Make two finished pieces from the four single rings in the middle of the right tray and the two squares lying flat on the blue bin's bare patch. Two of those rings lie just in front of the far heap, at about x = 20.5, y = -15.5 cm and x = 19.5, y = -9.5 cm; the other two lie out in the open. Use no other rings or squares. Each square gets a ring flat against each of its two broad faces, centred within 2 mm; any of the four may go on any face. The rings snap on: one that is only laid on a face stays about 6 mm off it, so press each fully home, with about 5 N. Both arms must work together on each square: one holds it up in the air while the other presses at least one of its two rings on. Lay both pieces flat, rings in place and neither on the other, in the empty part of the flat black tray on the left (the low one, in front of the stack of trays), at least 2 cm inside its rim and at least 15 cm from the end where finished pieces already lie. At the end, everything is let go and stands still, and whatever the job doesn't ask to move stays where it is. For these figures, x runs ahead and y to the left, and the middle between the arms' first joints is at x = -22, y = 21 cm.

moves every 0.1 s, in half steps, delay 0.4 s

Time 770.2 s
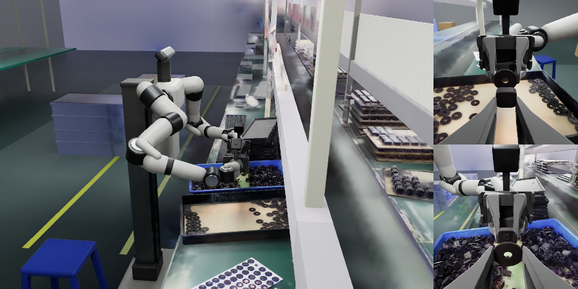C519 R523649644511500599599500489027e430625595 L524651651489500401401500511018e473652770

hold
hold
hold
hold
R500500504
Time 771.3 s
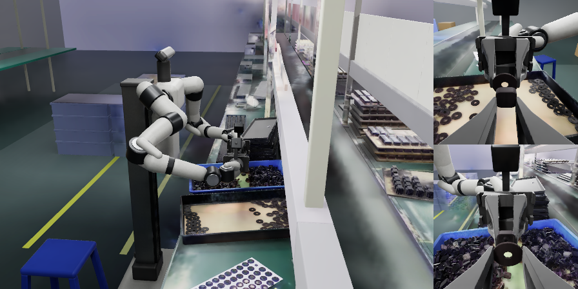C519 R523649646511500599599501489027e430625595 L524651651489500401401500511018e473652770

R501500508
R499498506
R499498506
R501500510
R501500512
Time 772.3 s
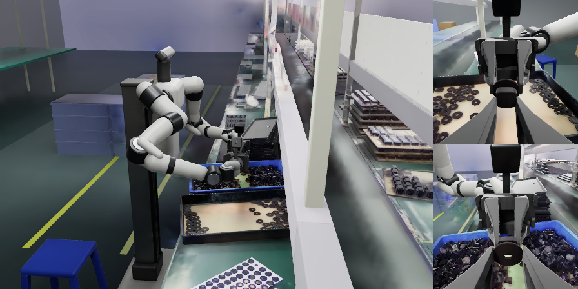C519 R524649649511500599599501489027e431624595 L524651651489500401401500511018e473652770

hold
R498500504
R498498504
hold
hold
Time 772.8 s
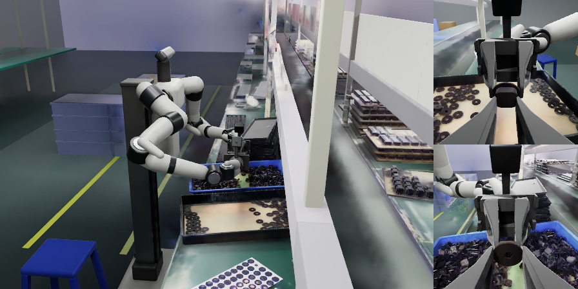C519 R524649650511500599599501489027e431624594 L524651651489501401401500511018e473652770

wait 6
R498500502 L498502498500500500525
L500502498500500500525
R500500498 L500502498500500500518
R501502494
R502502482
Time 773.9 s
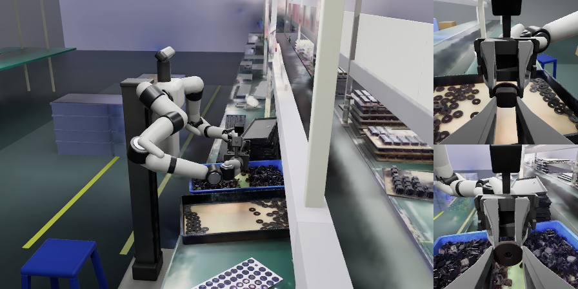C519 R524649651511501599599501489027e431624594 L524651651489501401401500511024e473652770

R500502468
R507512455490504503500
R515524452481504506500
R523534453471502507500
R529536456463502508500 Le507492505
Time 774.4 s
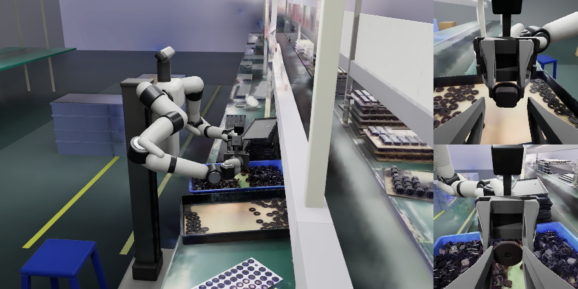C519 R524648650510501599599500490027e432623594 L524651651489500401401499511041e473652770

R535532456461504508500 Le509492505
R535534456461506508500
R535534454461504508500 L504506504
R533536456463504508500e555410486 L502504502
R537532452460504506500
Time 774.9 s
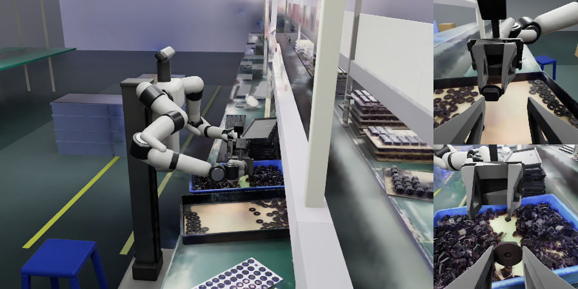C519 R528655640511523597599502488027e436617592 L523650650488500401401500512041e473652770

R532540460461502508500
R514546462461504514500e491560507
R514538462461504512500e474584505
R498538468459506515500e472564501
R484554468458510519500e483530496
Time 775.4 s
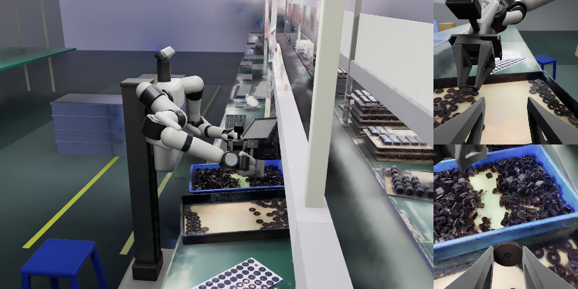C519 R538663628512557581599502484027e447601589 L524650650489500401401500511041e473652770

R485548476464508516500e497506490
R496526480465504510500e505500489
R510508481462502504500e509504491
R504516481463504508500e511510493
R498522480463504510500e513522494 Le509492505
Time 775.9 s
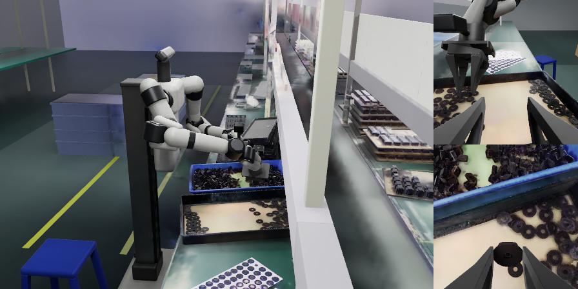C519 R539672620508582556597506478027e448605591 L524650650489500401401500511041e474651770

R500520480465504508500e514532496 Le509492505
R504516481464502506500e514542498
R504516481463502508500e516550502
R504518485468502506500e513560505
R503522490474502505500e507572505
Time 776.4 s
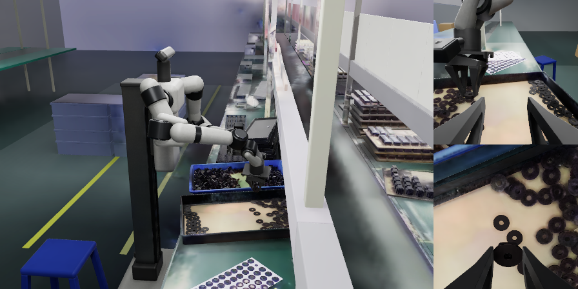C519 R541674615505596528597503474027e452603592 L524650650489500401401500511041e474651771

R501528494486502504500e494582503
R498528498e482588502
R500520498e472592499
R502514496e470594499
R502514496e468596500
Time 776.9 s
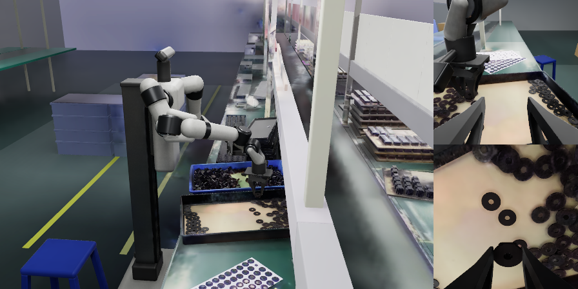C519 R542679611501600501596500472027e460600593 L523650650488500401401500512041e475651771

R500510496e466594498
R500508496e464596498
R502510496e464598498
R500514496e464600500
R502510496e462600498
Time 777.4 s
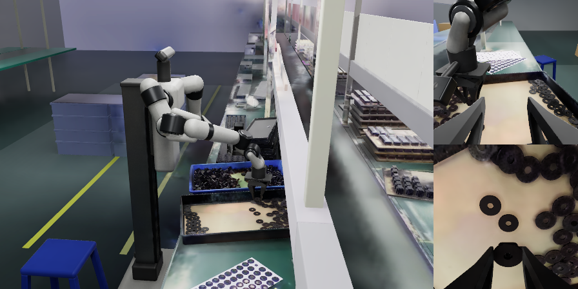C519 R542684611500600500596500472027e462599594 L524650650489500401401500511041e475651771

R502504498e460600499
Re458600499
Re455602497
R500500496e455602497
R500500496e455602497
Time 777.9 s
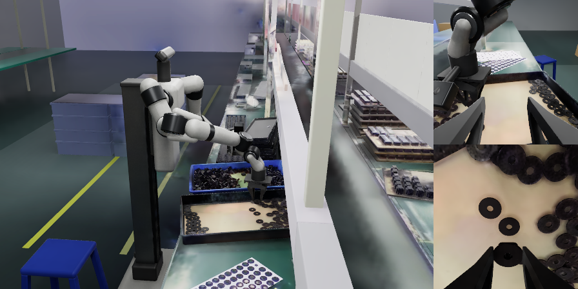C519 R542686612500600500596500473027e463599594 L524650650489500401401500511041e475651771

Re455602497
Re457602497
Re457602497
Re457600497
R500510498
R500516496
R500518496
R500512500e519476504
R502510500e523470505
R506502501
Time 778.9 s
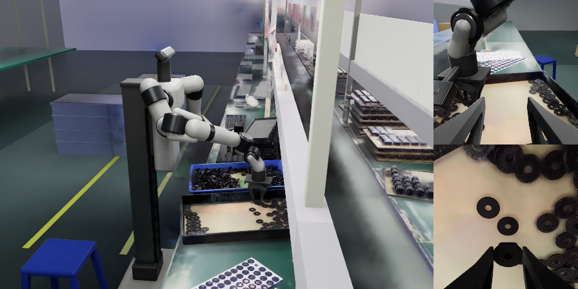C519 R542687610500600500596501471027e464599594 L524650650489500401401500511041e475651771

R513498509498496496500
R505506506
R502504504e517480506
Re515478504
R504494500
